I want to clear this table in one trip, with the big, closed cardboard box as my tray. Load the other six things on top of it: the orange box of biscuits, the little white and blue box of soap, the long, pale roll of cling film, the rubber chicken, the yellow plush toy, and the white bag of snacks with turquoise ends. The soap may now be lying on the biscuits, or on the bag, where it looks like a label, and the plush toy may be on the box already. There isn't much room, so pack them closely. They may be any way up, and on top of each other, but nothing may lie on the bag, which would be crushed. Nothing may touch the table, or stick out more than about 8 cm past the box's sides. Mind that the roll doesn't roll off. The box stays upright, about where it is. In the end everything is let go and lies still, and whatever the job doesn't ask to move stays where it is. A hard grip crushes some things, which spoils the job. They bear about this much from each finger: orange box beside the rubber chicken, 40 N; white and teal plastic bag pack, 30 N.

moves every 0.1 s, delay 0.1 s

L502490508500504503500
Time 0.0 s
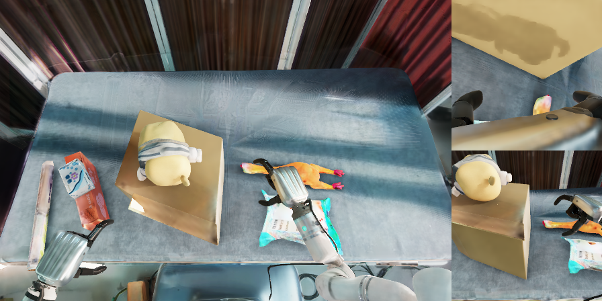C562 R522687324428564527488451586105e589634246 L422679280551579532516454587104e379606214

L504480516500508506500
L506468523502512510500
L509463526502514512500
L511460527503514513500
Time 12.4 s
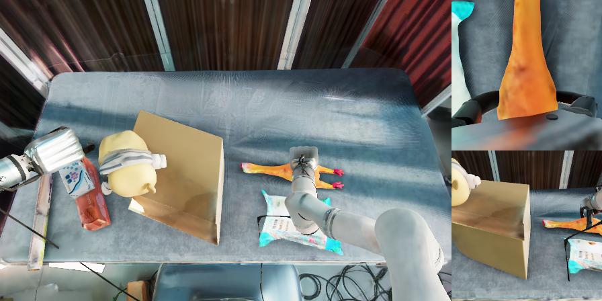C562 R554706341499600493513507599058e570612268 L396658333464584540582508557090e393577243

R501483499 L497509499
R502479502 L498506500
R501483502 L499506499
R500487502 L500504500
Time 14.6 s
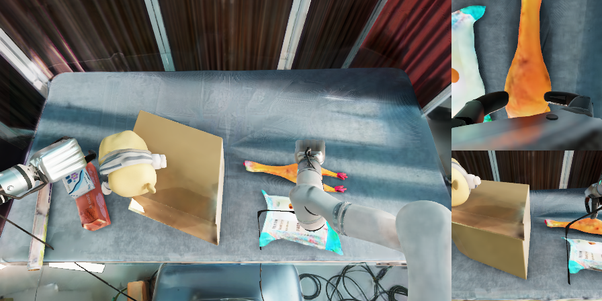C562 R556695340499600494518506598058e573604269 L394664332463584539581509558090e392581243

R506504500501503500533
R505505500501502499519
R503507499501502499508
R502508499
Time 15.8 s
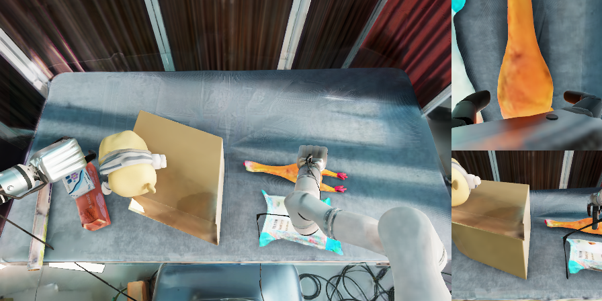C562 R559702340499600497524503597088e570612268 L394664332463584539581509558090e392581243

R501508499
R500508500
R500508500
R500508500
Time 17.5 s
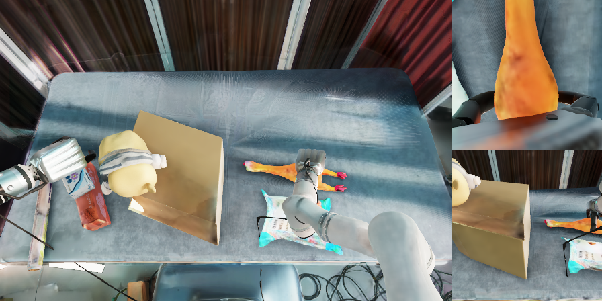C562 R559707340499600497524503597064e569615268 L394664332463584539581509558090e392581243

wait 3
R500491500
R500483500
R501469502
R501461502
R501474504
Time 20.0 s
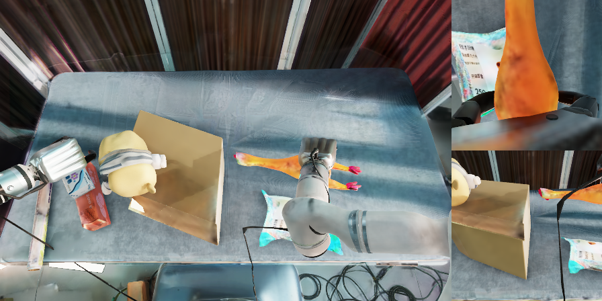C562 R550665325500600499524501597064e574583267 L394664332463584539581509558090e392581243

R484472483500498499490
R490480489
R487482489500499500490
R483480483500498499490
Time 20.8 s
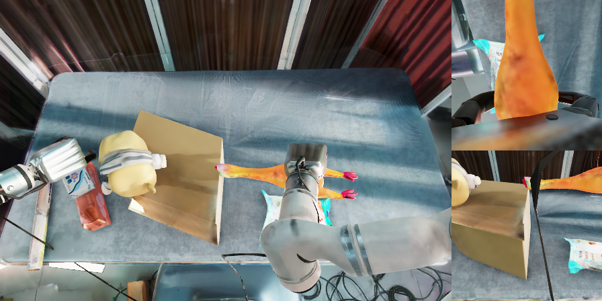C562 R536650313502600497518502598064e566574266 L394664332463584539581509558090e392581243

R482493487499497500490
R481496488499497500490
R474498485498496499490
R467498482498495500490
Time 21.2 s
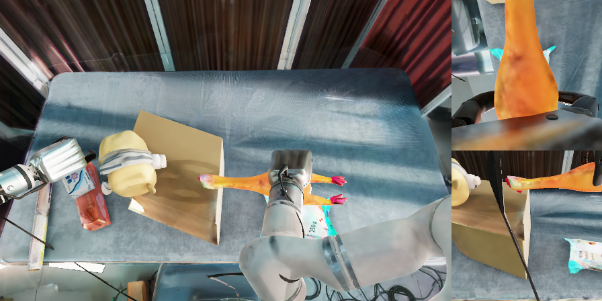C562 R527648306503600495512504599064e559572267 L394664332463584539581509558090e392581243

R479498488499497500490
R479499490499497500490
R472501488498497500490
R465501485498495500490
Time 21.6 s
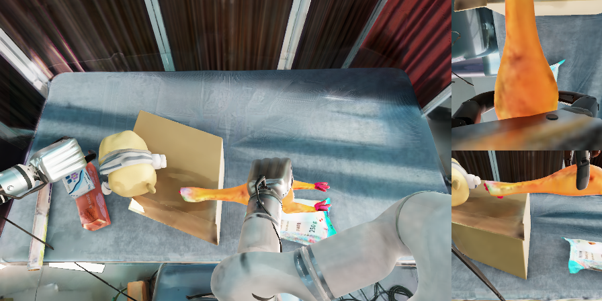C562 R516648301503600493507507600064e550572267 L394664332463584539581509558090e392581243

R478501490499497500490
R478501491499498500490
R472500490499498500490
R464500488499496501490
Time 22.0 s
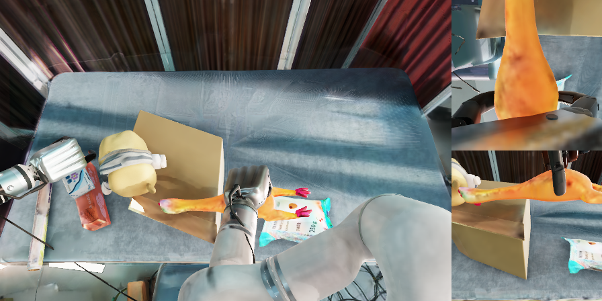C562 R505648297503600492503508600064e541573266 L394664332463584539581509558090e392581243

R477501493
R477500495500498500490
R470498495501498500490
R463497494501497501490
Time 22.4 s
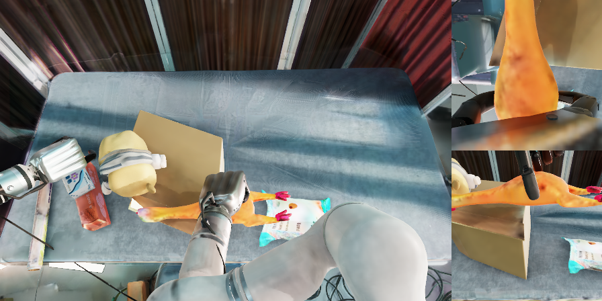C562 R494647294503600492500508600064e532575264 L394664332463584539581509558090e392581243

R475498496
R475500499501499501490
R469500502502499501490
R463500502503498502490
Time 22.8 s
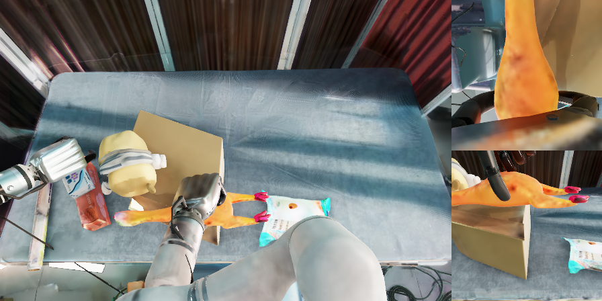C562 R482647294502600493498507600064e523576261 L394664332463584539581509558090e392581243

R476500501
R483511506502500501490
R482521513
R486518509
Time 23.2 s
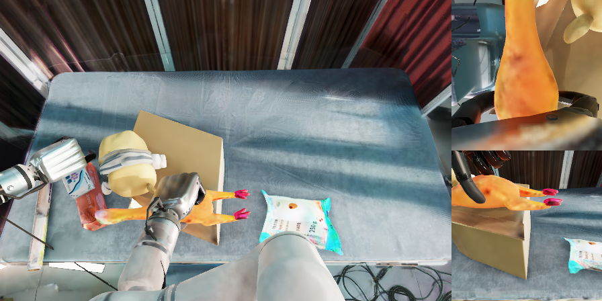C562 R473651296500600496498504600064e516580258 L394664332463584539581509558090e392581243

R494513505
R499514505
R500510503500500500525 L495506499499499501500
R500503502501500500525 L490512499
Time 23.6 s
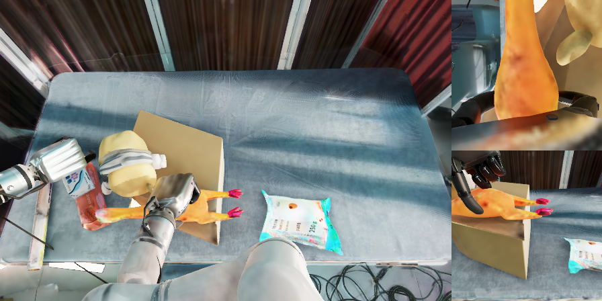C562 R471656298501600496497504600064e514584258 L394664332463584539581509558090e392582243

R500493501501500501517 L490513498
R500488500500500500505 L494509497
R500486501 L497505499
R500489501 L497505499500499501500
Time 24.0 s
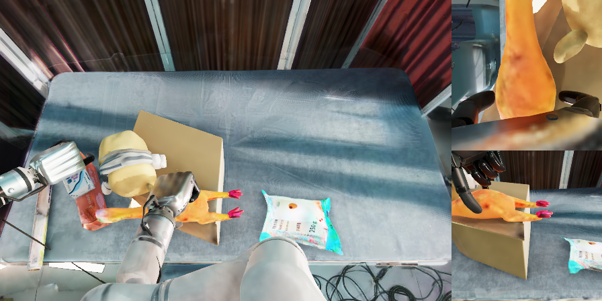C562 R471652298501600497497503600076e514583258 L391668332462584538581510558090e391584244

R500491501 L498505498
R500492500 L498503499
R500492500 L498502500
R500492500 L498502500
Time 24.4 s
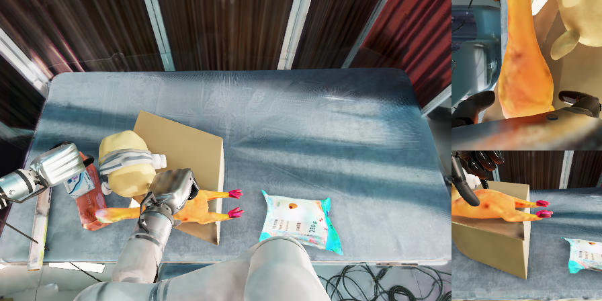C562 R471649298501600497497503600076e515581257 L390670331461584538580511559089e391585243

R500493500 L498502500
R500495500
R500498501
hold
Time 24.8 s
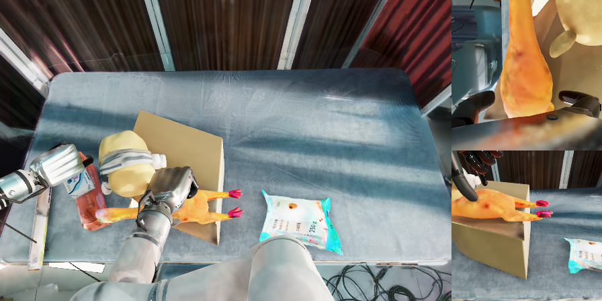C562 R471647298500600497497503600076e517579258 L390670331461584538580510559089e390587243

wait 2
R509491500496494500500 L492512496500498499500
R517483499491489499500 L484525493501496498500
R515485502493493500500 L487522493501497498500
R515496499492491500490 L496519497
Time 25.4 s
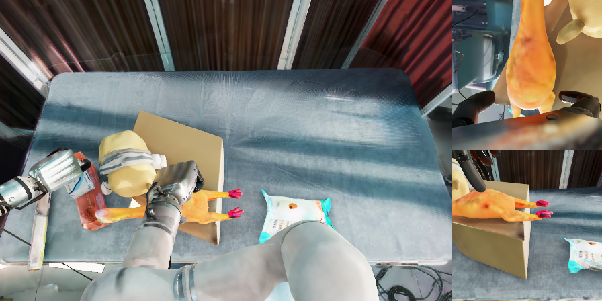C562 R476643298503599489487511599077e527575262 L385677329461584537578509562089e389593243

R521503495489486499490 L499521501
R526503494489486499500 L501525499
R525504491490486498500 L501522499
R519502492493489498500 L501515500
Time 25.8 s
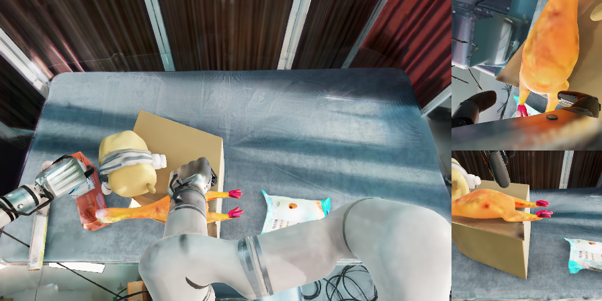C562 R486644295511596476466527590073e542573266 L385686329461584538578508562089e390601243

R514501493495493499500 L501510500
R516500490494490499500 L500504500500499500460
R521500487493488498500 L500502499500499500460
R523499486494488498500 L499500500500500500460
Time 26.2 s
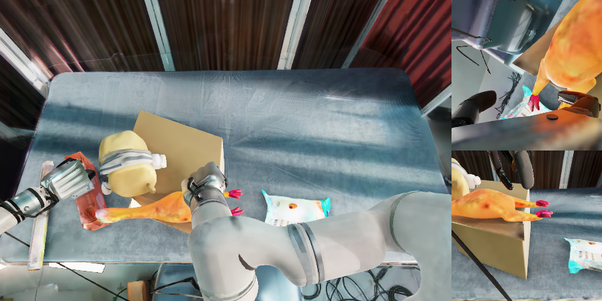C562 R493644291518594470454535582073e554573267 L385689329462584537578508562055e390605243

R523500484494488498500 L498499501500500500460
R523501484494489498500 L499499500500500500460
R523502485495488498500 L500500500500500500460
R522503486495488498500
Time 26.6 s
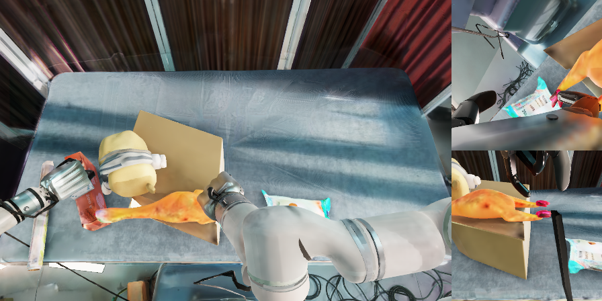C562 R503645285529590468441543568073e567573265 L385689329462585537578508562055e390604243

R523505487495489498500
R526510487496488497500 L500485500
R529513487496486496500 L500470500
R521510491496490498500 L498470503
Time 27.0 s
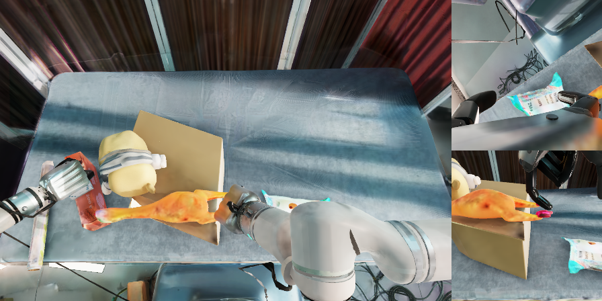C562 R514648280541586470431551552073e579576263 L385683329462585537578508562058e389600243

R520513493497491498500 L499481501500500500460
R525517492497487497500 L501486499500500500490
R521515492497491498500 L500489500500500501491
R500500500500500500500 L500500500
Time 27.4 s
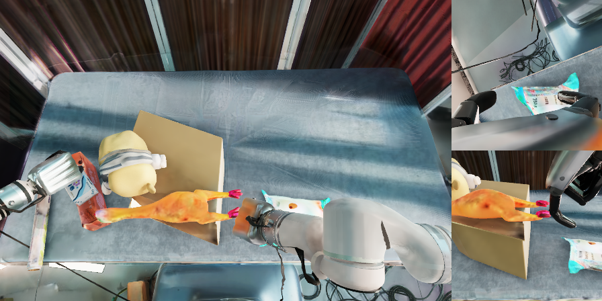C562 R523654277548583473426555539073e586580260 L385676329461584537578508562000e389593242

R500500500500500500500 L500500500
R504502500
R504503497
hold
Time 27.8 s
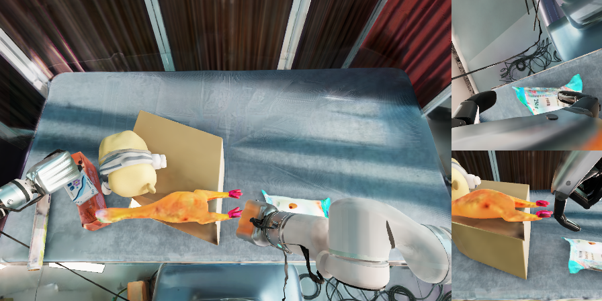C562 R523654277548583473426555539073e588581259 L384676329461584537578508563000e389592242

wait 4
L501500497499499497540
L501500494497497494540
L500501491496497493540
L500501491496497493540
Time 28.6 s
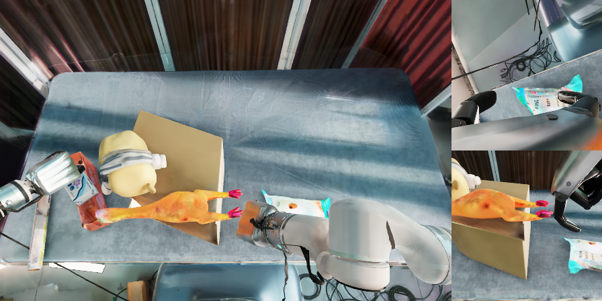C562 R523654277548583473426555539073e588581259 L386676327467588533576505565042e389592242

L502503491496497493540
L504504492495497494525
L504512496496498496511
L504517499498499498505
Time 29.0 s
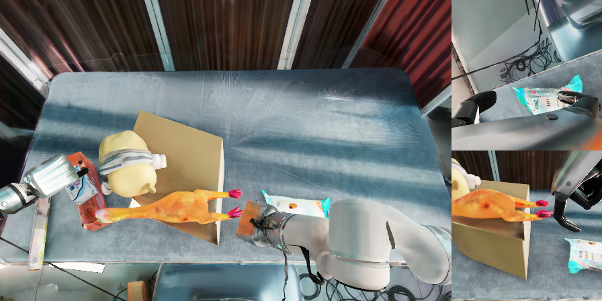C562 R523654277548583473426555539073e588581259 L387679324473593526574503568081e389593242

L505519499498499498500
L502513499
L500510500
L499509500
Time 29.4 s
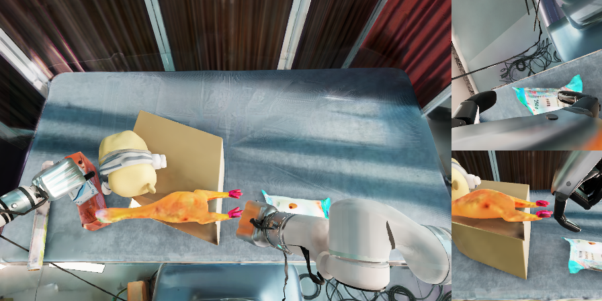C562 R523654277548583473426555539073e588581259 L388685323474594524573503568081e389597243

L499509500
L499508500
L500508500
L500506500
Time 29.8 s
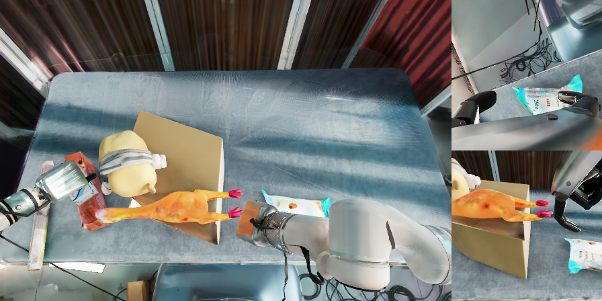C562 R523654277548583473426555539073e588581259 L388688324474594524573503568082e389600243

L500505500
L500505500
L500503499
hold
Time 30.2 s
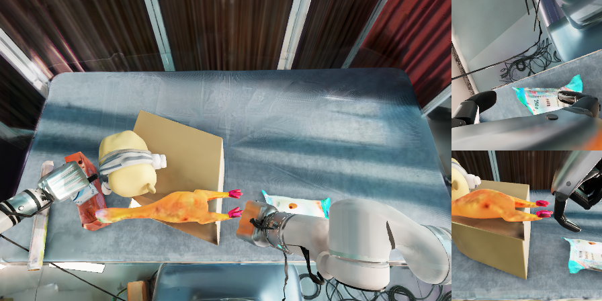C562 R523654277548583473426555539073e588581259 L388689324474594524573503568082e390602243

L500500500500500500460
L500500500500500500460
L500500500500500500460
L500500500500500500460
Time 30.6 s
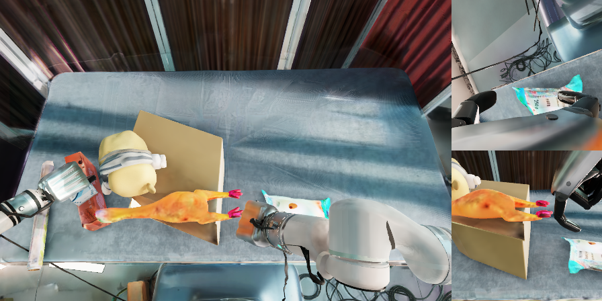C562 R523654277548583473426555539073e588581259 L388690323474594524573503568055e390602243

L500500500500500500460
L500500500500500500460
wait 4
L502484494501500498490
L504468488501500497490
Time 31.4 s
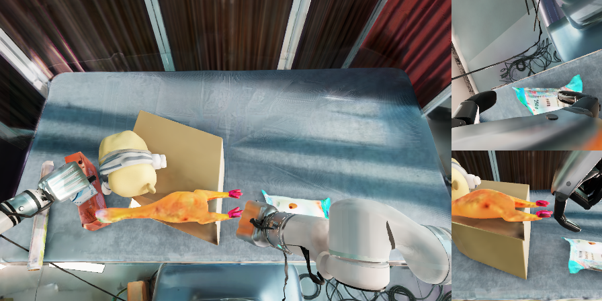C562 R523654277548583473426555539073e588581259 L389688322475594523574502568055e389598241

L506455482502500495490
L511451476502501494490
L517452471502502493490
L520454471502503493490
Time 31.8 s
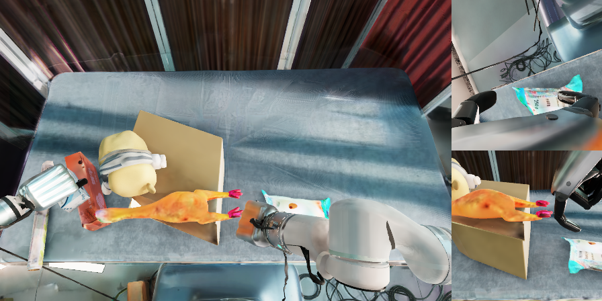C562 R523654277548583473426555539073e588581259 L394670312483595525574495567055e387582234

L525457470501503492490
L528458471501504493490
L533461472501505493490
L535463474501505493490
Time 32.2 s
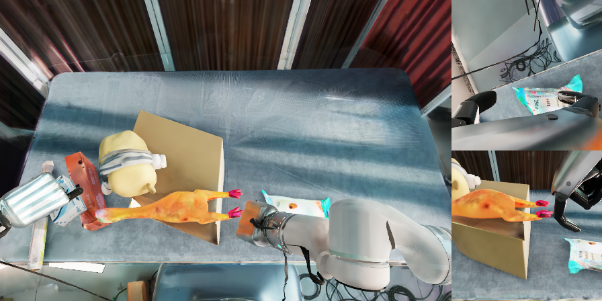C562 R523654277548583473426555539073e588581259 L405653299496596526577487563055e388567225

L535468478501504494490
L533472482501504494490
L532477486500504495490
L531479489500504496490
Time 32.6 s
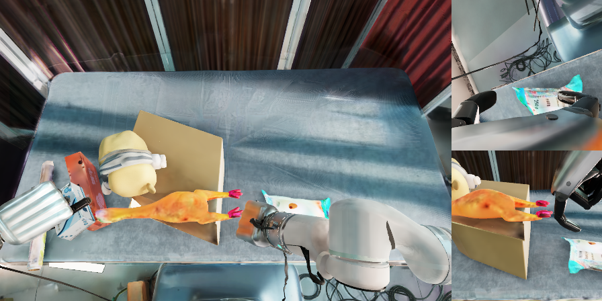C562 R523654277548583473426555539073e588581259 L419642290505596526579480558055e392558219

L530480490500504496490
L519488495500502498490
L521490498500502498490
L528487498500502497490
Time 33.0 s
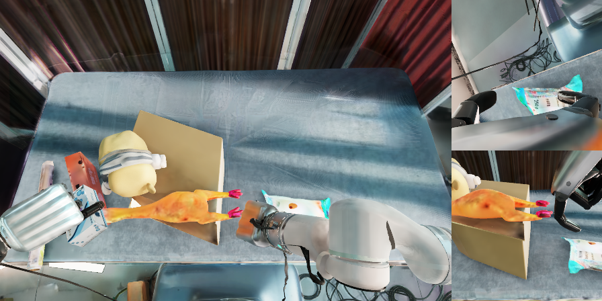C562 R523654277548583473426555539073e588581259 L429637287510596525580477556055e396553217

L534484497500503496490
L521490498
L521493503501500498490
L529492507500500497490
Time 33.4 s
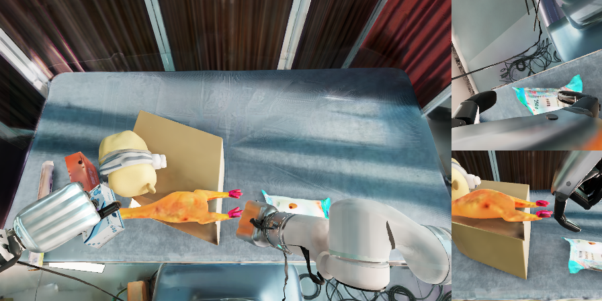C562 R523654277548583473426555539073e588581259 L439632287514596525580474555055e398550216

L536489507500501496490
L522493505
L521497510500499498490
L527498516500498498490
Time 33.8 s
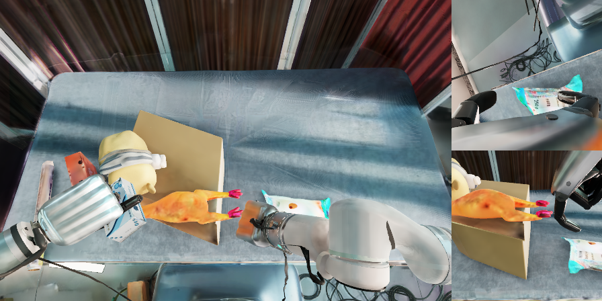C562 R523654277548583473426555539073e588581259 L450630290518595525578471555055e399550217

L534497517500498497490
L521498511
L520501513499498498490
L524503520500496499490
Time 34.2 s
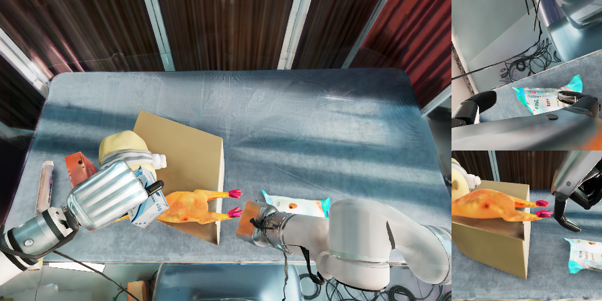C562 R523654277548583473426555539073e588581259 L460630297519595526576469557055e399552223

L531503521499496498490
L520501512499497498490
L519503514499496499490
L522506522500494501490
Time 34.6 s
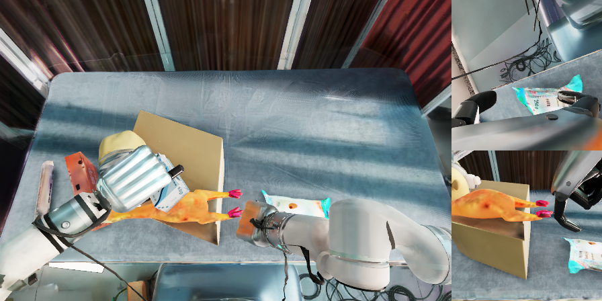C562 R523654277548583473426555539073e588581259 L468631305517594528572469561055e400555231

L528507523499493499490
L519505514498495498490
L515507516498493500490
L517509525500489504490
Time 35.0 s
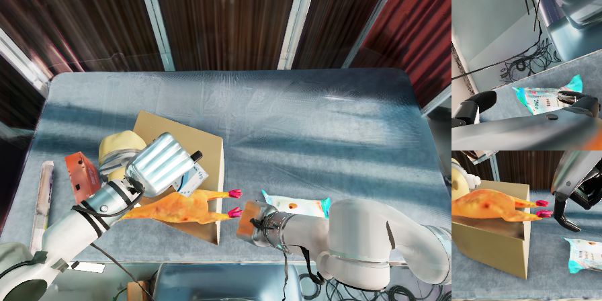C562 R523654277548583473426555539073e588581259 L476634313512595529567470568055e408557242

L517508519499491502490
L513509516498490503490
L511512519498486506490
L513513515497484508490
